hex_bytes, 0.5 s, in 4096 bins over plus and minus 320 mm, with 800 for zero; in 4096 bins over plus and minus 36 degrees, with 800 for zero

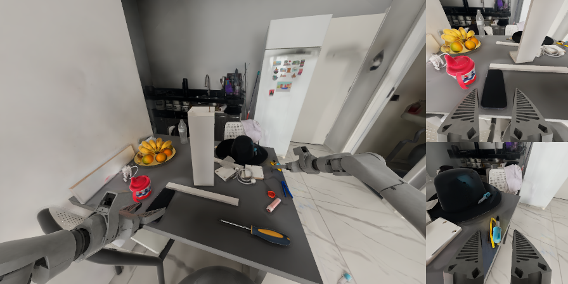R 439 500 631, -17 64 75, 98 0 22, 90. L -249 467 316, 17 64 75, 98 0 -22, 99. Base. Camera 524, 0 46 89, 100 0 0

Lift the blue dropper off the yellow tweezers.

8217FE7FF80281C7FD3F4800800800800800800291800800800
